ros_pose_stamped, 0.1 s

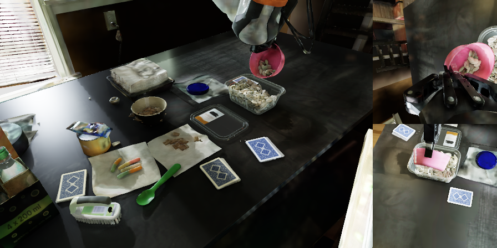R 315 456 193, 72 -23 -65, -62 19 -76, 5. Camera -510 199 490, 63 49 -60, 58 -81 -5
pose: {position: {x: 0.3149, y: 0.4564, z: 0.1927}, orientation: {x: -0.538, y: 0.732, z: -0.337, w: 0.246}}
gripper: {position: 0.0048}

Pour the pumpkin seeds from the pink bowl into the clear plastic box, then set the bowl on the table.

pose: {position: {x: 0.3009, y: 0.4637, z: 0.1904}, orientation: {x: -0.496, y: 0.687, z: -0.432, w: 0.309}}
gripper: {position: 0.0000}
